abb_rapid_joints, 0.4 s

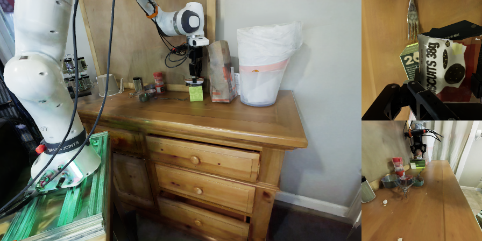R joints 13 26 15 -101 -9 123 74, 585 275 99, -2 -3 -100, 67 74 -3, 63. Camera 215 -591 352, 25 85 -46, 94 -33 -9
MoveAbsJ [12.5,25.9,14.8,-100.5,-9.4,122.7,73.9], vmax, fine, tool0;
g_MoveTo 63.4;

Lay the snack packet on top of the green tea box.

MoveAbsJ [12.5,25.9,14.8,-100.6,-9.4,122.7,73.9], vmax, fine, tool0;
g_MoveTo 87.0;
